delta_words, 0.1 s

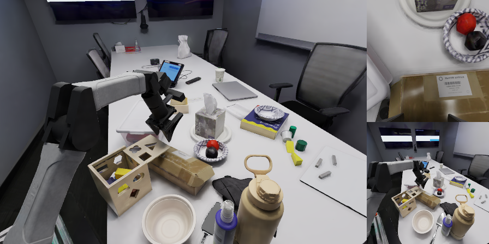R -97 417 576, 27 92 27, 73 -1 -68, 68. Camera 561, -2 52 85, 100 4 0

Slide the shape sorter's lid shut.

R left 15 down 22 near 12 tipaway 1 tipright 1 close 1
